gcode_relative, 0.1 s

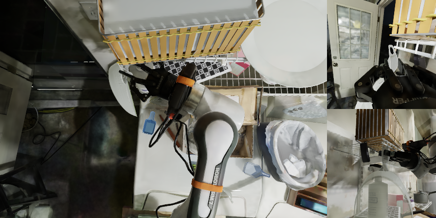R 687 198 627, 35 93 8, 93 -35 10, 31. Camera 486 82 1202, 16 1 -99, 6 -100 0

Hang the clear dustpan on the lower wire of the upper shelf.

G91 G1 X0.7 Y1.7 Z0.2 A0.0 B0.0 C0.0 S0.1
